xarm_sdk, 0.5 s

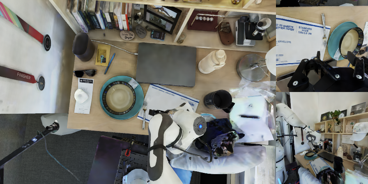R 410 -5 191, 4 40 -92, -6 92 40, 76. Camera 392 91 1285, 9 2 -100, 22 -97 0
arm.set_servo_cartesian([409.8, -4.8, 190.6, 156.6, 3.5, -177.8])
arm.set_gripper_position(734)

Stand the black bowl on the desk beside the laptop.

arm.set_servo_cartesian([429.5, 56.7, 143.0, 153.3, 4.3, -179.9])
arm.set_gripper_position(728)
